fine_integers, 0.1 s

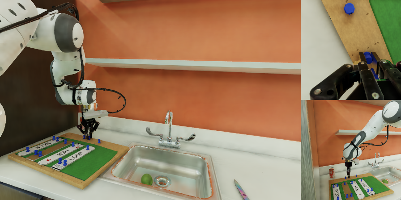R 635 225 148, 1 1 -100, -89 45 -1, 12. Camera -78 -368 532, 95 28 -16, 29 -96 5
63464,22507,14828,-16407,26611,-31,1238

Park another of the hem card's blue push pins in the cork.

63433,22416,14841,-16400,26619,-24,4553
